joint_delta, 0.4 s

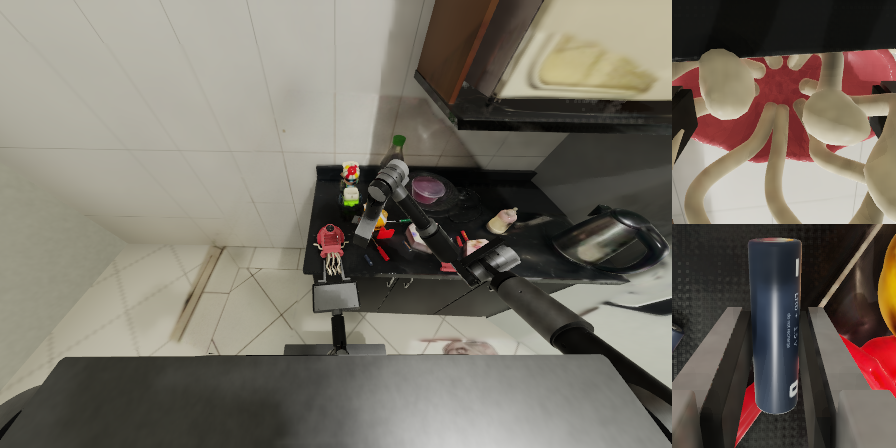R joints 150 -89 -133 -90 30 121 -15, 553 -115 108, 31 -6 -95, 85 -44 30, 13. L joints -71 -107 150 -70 125 71 73, 471 8 24, 99 9 7, -9 100 0, 52. Torso joints 550. Base. Head 0 52. Camera 146 1 665, 63 -1 -78, 0 -100 0

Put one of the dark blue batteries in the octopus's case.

R526436401511451395356487 L500500500500500500500459 B500500500
